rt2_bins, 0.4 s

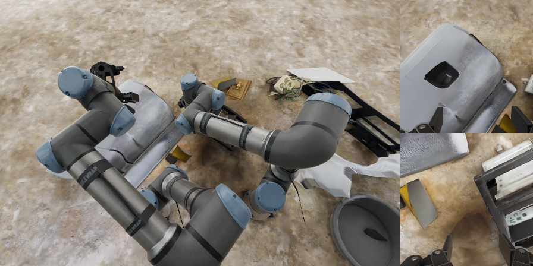R 379 14 165, -18 -11 -98, 54 -84 0, 64. L 370 316 438, 48 0 -87, 1 -100 1, 88. Camera -118 36 1047, 47 -3 -88, -6 -100 0

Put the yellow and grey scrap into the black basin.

0 101 180 92 123 134 156 69 128 128 128 128 128 128 0
